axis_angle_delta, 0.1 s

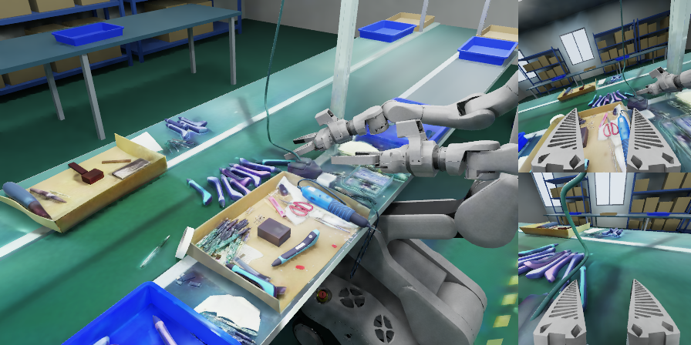R 715 5 28, 82 29 -50, 33 -95 -1, 119. L 372 260 228, 95 0 -32, -9 -96 -28, 119. Camera -33 1182 792, 52 -67 -53, -79 -61 0

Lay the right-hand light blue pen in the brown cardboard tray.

right position: 0.6 0.2 -0.3; rotation: -0.03 -0.33 0.94 2.2
